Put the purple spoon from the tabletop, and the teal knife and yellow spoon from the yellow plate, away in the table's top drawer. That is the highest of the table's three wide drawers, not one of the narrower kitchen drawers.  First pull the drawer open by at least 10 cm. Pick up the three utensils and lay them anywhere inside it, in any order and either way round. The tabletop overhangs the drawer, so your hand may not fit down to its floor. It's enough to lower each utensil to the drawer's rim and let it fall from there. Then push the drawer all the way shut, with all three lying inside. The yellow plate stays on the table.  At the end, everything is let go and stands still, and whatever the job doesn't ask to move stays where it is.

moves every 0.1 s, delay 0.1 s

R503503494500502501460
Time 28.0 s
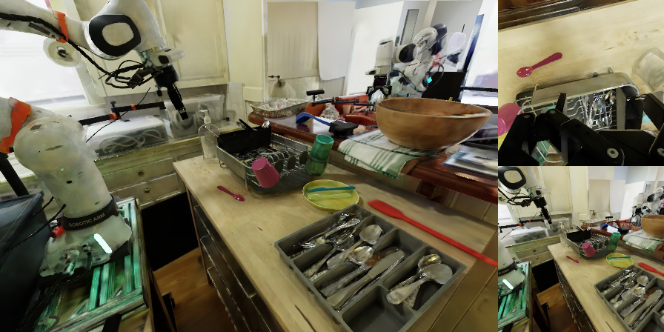C527 R440542433520596521465487593085e337474339

R506506487500503502460
R514514470500508505460
R521520454499512507463
R530527436498517510473
R534532424498519512482
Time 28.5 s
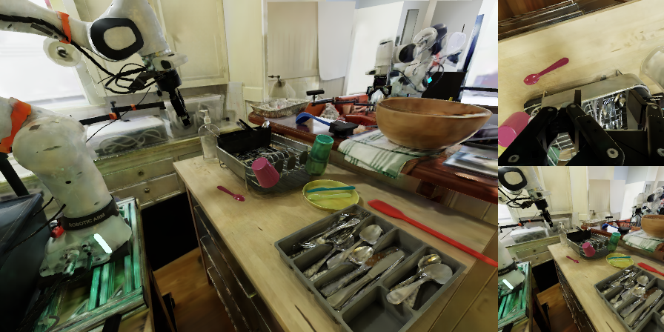C527 R445548423516597520476484596045e338473341

R536534418498520513492
R536536416497520514500
R535536417497519515500
R536536418497519515500
R538536419498519515500
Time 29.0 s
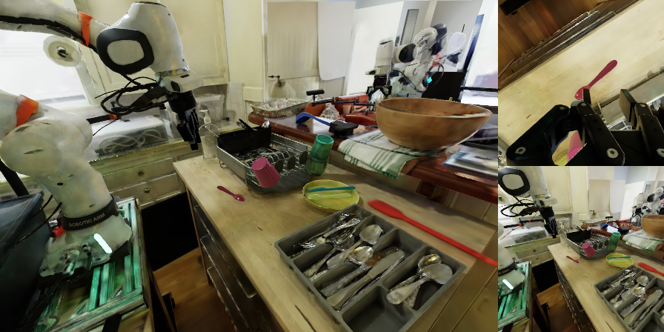C527 R457561394505599516504484599036e344467350

R541535419498520515500
R540539419497520515500
R539543418497520516500
R534547425504519512500
R529549431511517507500
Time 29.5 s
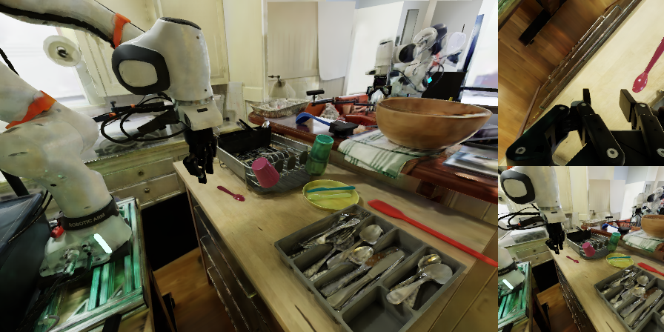C527 R469575367493598517533486593036e364459357

R522546444517515502500
R516541454520514498500
R513536462521512496500
R511533467520511494500
R510533469519511494500
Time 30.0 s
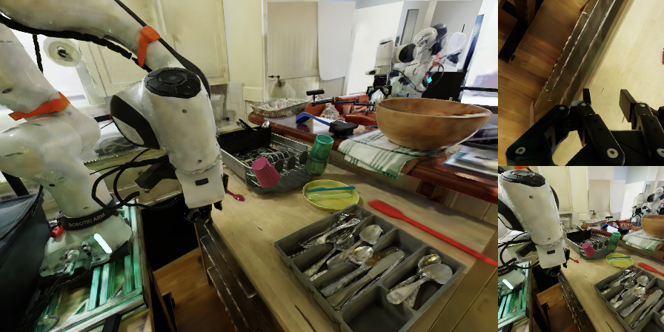C527 R473590352497592540549467581036e386457356

R509533469519510494500
R508540467523511493500
R508547463527513492500
R510557462528514492500
R511566463527513491500
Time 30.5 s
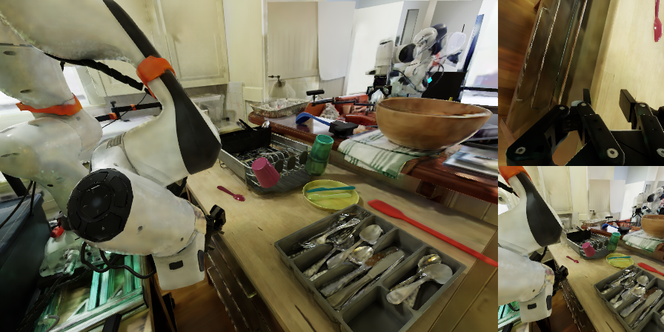C527 R474604341517573566557438554036e412465353

R516579473521508492500
R520589484515504492500
R522585495511501493500
R523576503508500493500
R521554503506500494500
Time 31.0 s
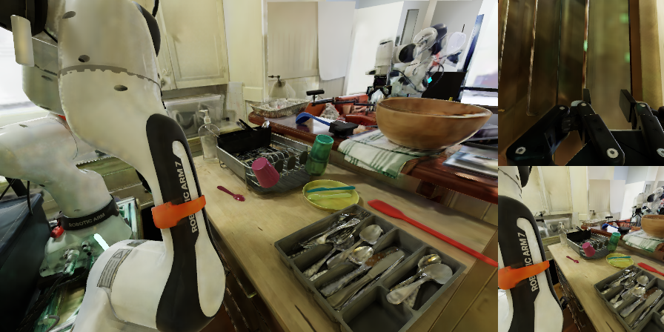C527 R477632336528558577556425536036e441487343

R519536500505500495500
R515516496504501495500
R513504494503501496500
R511497493502502496500
R509495494502502496500
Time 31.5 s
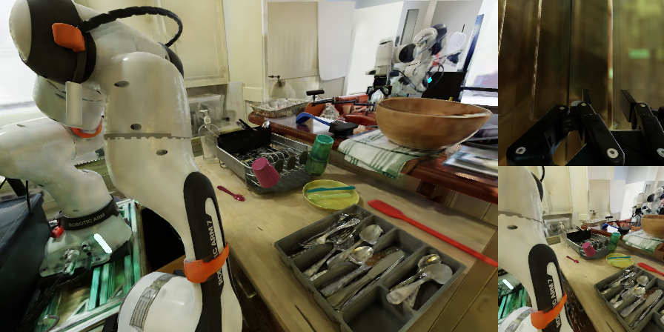C527 R480643338528556578554423535036e448499339

R508495496502502497500
R507495497502502497500
R506496497502501497500
R504498498
R502499499
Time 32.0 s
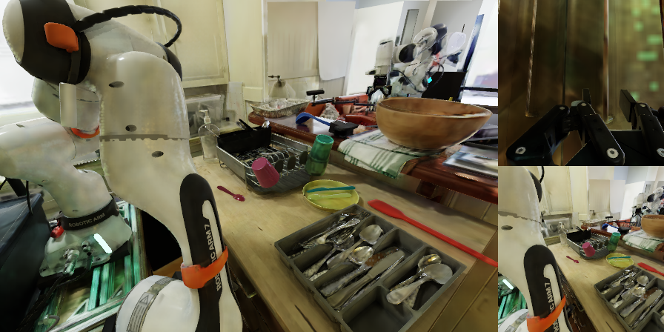C527 R482641336530553579552421533036e448499338

hold
hold
R499501501
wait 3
R501503504
R503506509
R507510517
R510515524
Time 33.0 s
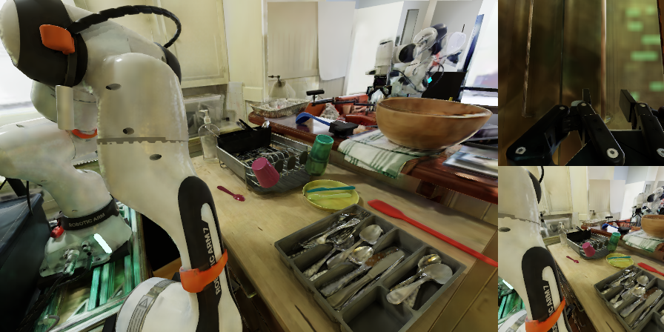C527 R483642338531552580551420532036e448500338

R510517525
R509519524497500502500
R506516517497500502500
R504512512497500502500
R501508505497500501500
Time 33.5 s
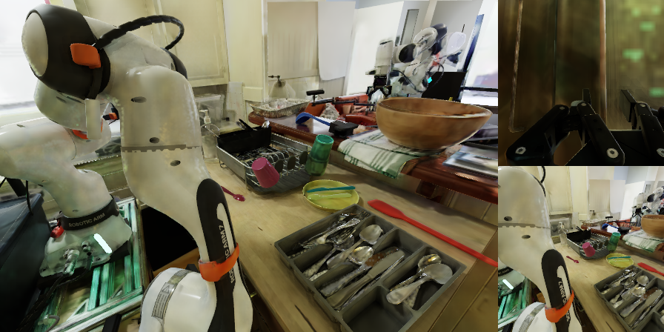C527 R486646347531551580551420531036e450502340

R500506500497500501500
R500505498497500501464
R500505498497501501464
R500505498497501501466
R499504498497500501476
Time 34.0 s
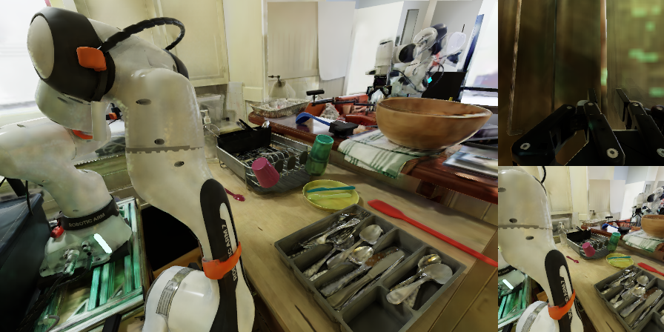C527 R486646348531551580551420531020e451503340

R495503497497500501485
R490502495498500501493
R479503488497500502493
R467503481497500502493
R451503471493500508493
R438504463490499515493
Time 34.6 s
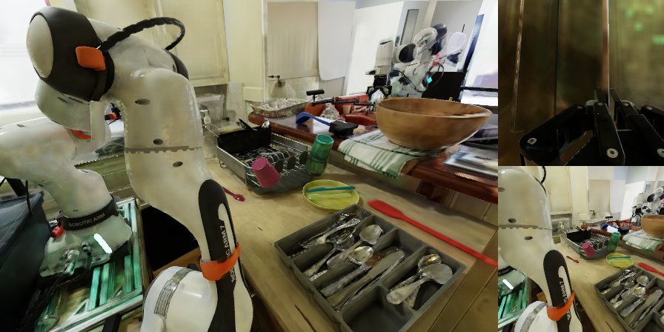C527 R484647346531552579552421532008e450502340

R429504457486499522493
R425505455483499527493
R500500500500500500493
R500500500500500500493
R514500508503501496493
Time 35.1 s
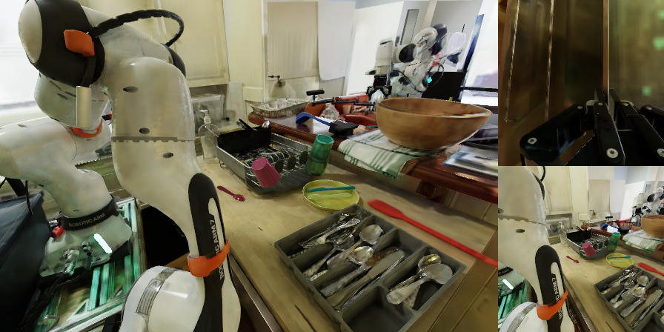C527 R475647340525560576559428537007e449499341

R514500508503501497493
R512500507502501498493
R510500506e504504503
R507500504e503504503
R506500503
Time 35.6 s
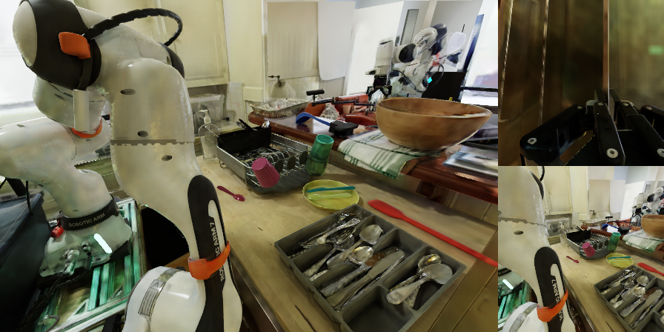C527 R477647341526558577557426536007e449500340

R505500503
R505500503
R505500503
R504500502
R504500502
R504500502
R504500502
R500501500499500503493
R496501498496500506493
R493502496494501510493
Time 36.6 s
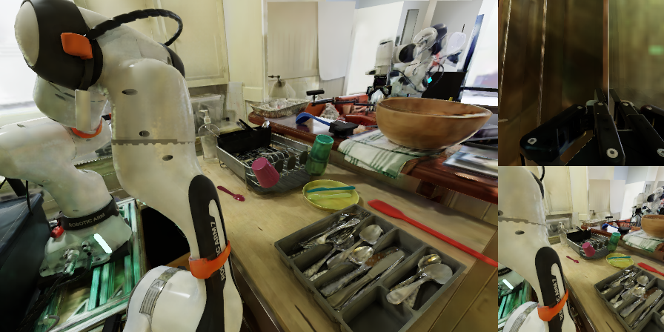C527 R478647341526558577557427536007e449499341

R489503494492501513493
R486503492491501513493
R483503490491501513493
R480503489492500512493
R477503487492500512493
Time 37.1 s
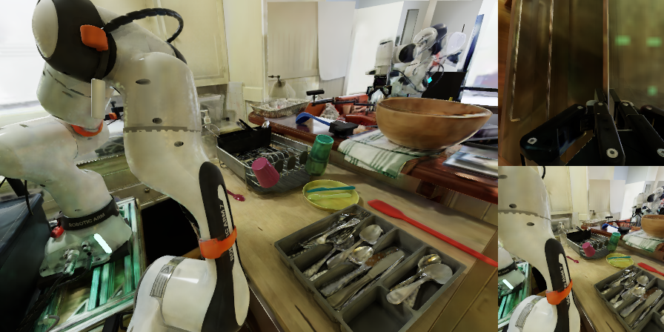C527 R477647341521565573564434540007e450498346

R473503485493500512493
R470503483493500512493
R469503482493500511493
R469503482493500510493
R469503482493500510493
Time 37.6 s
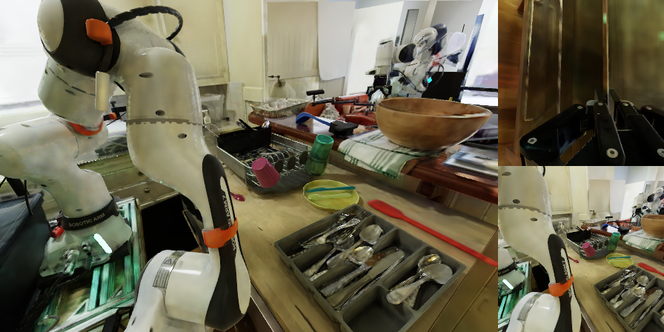C527 R474647339517569570568440542007e449496348

R470503483493500510493
R470503483494499510493
R471503484494499510493
R471504484494499509493
R471504484494500509493
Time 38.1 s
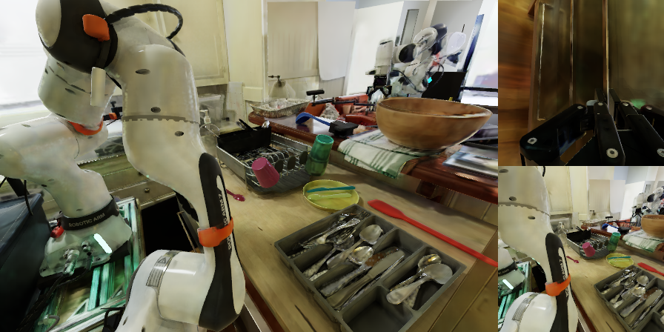C527 R470648336514571569571444544007e449495348

R471504484494500508493
R470504483494500508493
R470504483495499507493
R470504483495499507493
R470504483495499507493
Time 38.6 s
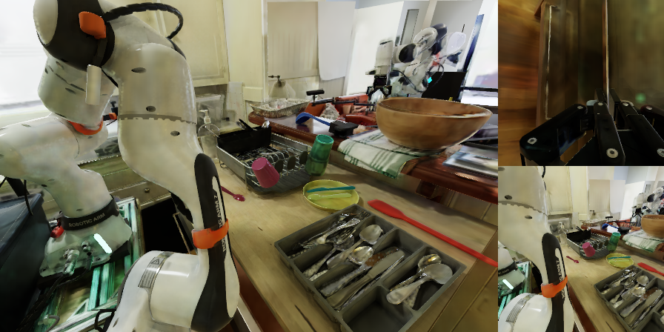C527 R466648334513573567572447544007e449495348

R470504483495499507493
R473504485496499506493
R474504486496499506493
R474504486496499505493
R475504486496499505493
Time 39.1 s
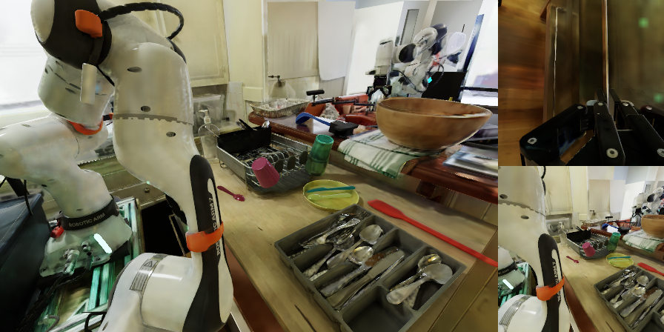C527 R463648332511574566573449545007e449495348

R474504486496499505493
R473504485496499505493
R473505485497498505493
R475505487497498504493
R478504488497498504493e496498491
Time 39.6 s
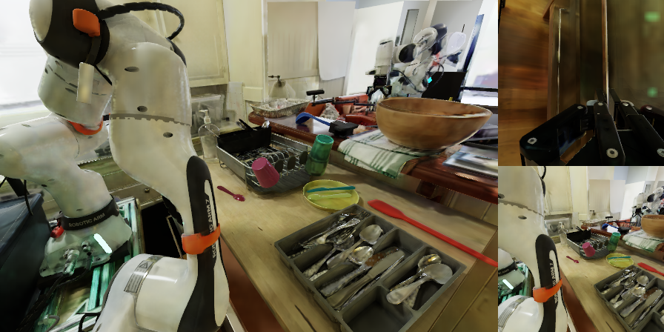C527 R460648330511575566574450545007e448495347

R480504489497498504493
R481504490497498504493
R482504491497499503493
R483504491497499503493
R483504491497499503493
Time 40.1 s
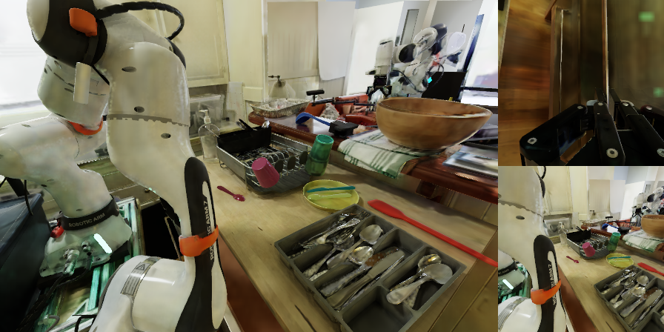C527 R459648330510575566574450545007e448495347

R483504491497499503493
R480504490497499504493
R477503488496499505493
R475502486496499505493
R472501485496499506493
R471500484495499506493
R471499484495499507493
R474499486496499506493
R475498487496499506493
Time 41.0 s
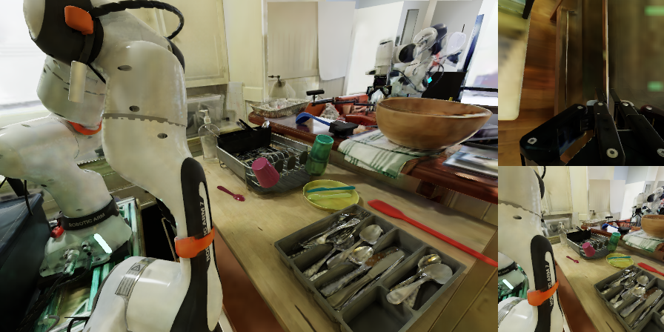C527 R456648327508576564575453547007e448494346

R476498487496500506493
R478497489497500506493
R478497488497500506493
R477496488496500506493
R478496489497500506493
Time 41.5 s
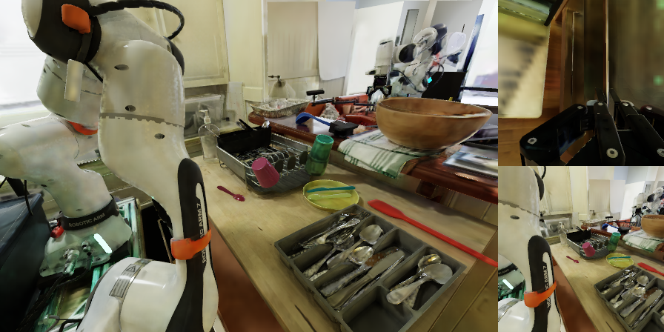C527 R453648326506577563576455548007e448494346

R480496490497500505493
R482496491497500505493
R484496492497500505493
R485496493498500504493
R486496493498500504493
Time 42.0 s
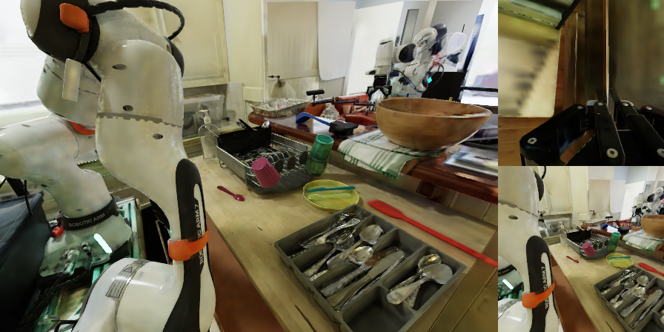C527 R452648325505578563576456548007e448494346

R486496493498500504493
R486496493498500504493
R486496493498500504493
R487495493498500504516
R487494493498500504516
R487495493498500504516
R491494496499501503507
R493485493
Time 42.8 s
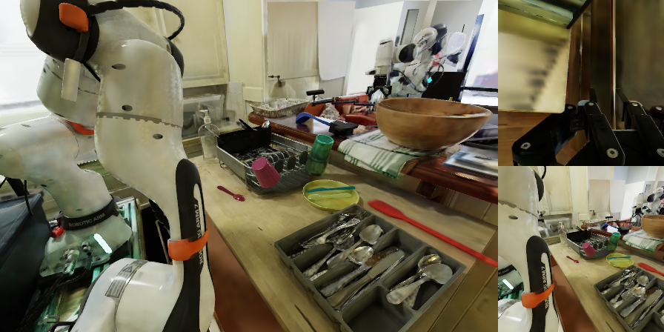C527 R450648323504579561576458549023e447494346

R493478488
R495455482498500500500
R498435479495500498500
R505416492491500495512
R514404510487500492512
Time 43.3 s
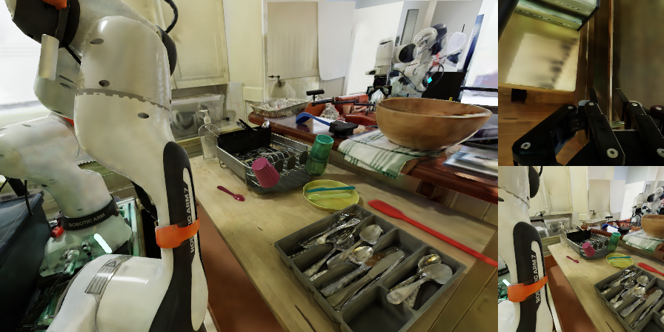C527 R448636314501583556576463553024e438484348

R521410530487499491511
R525420545488499490500
R528432556490499488500
R529440559491499487500
R540445568491499483500e358480475
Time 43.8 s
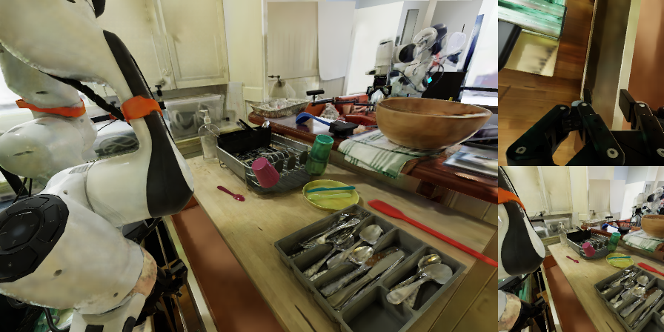C527 R452612318499594534573477565035e406462355

R550446574491499481500e382491486
R553455580488499482500
R549468581486498485500
R542482581484497489500
R536492579484497492500
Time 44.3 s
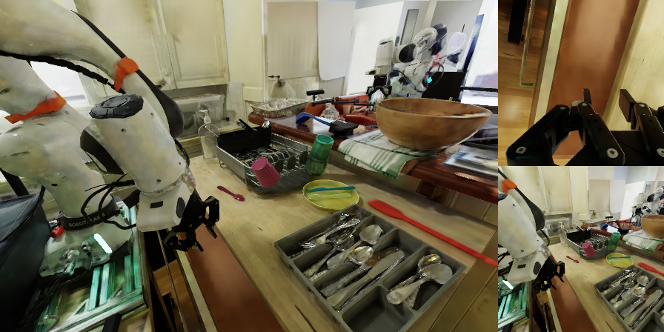C527 R472597342518596520566474570035e378457353

R526499573485497494500
R519502566485498495500
R509506554487499497500
R504507546488499498500
R500508541489500498500
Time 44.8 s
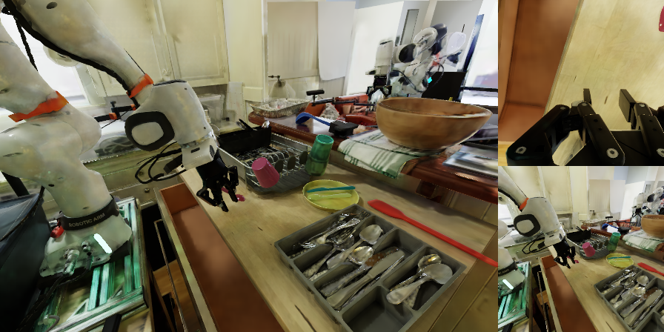C527 R482594371528596502560481577035e381456364

R499507538489500498500
R496507541489500498500
R496506544488500498500
R494505549487500497500
R492504550486500496500
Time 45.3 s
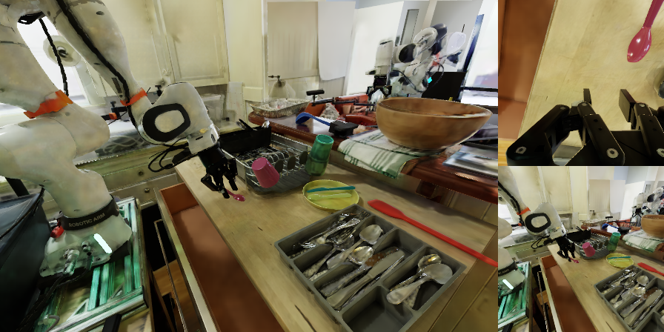C527 R480596389533594491558487581035e382457376

R489504554483500495500
R488504557481500494500
R483509553484500495500
R479514548489501496500
R478519536494501498500
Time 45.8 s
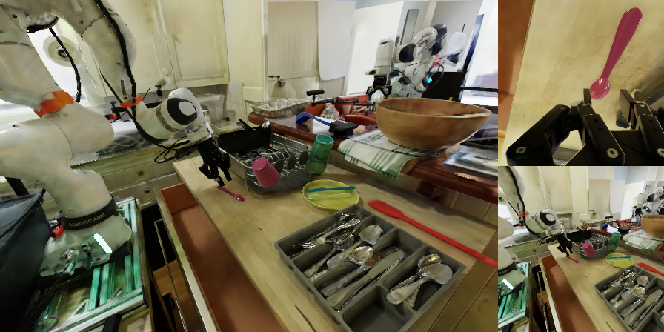C527 R472600412539589477555498583035e381459387

R478522528497502500500
R484517519
R490512514e521501498
R497504509
R502500505
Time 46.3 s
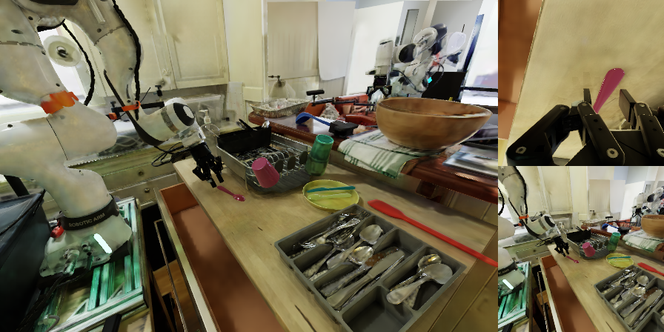C527 R463608422540588474556499583035e386460390

R504497502
R504497501
R504497500
R504497500
R503497500
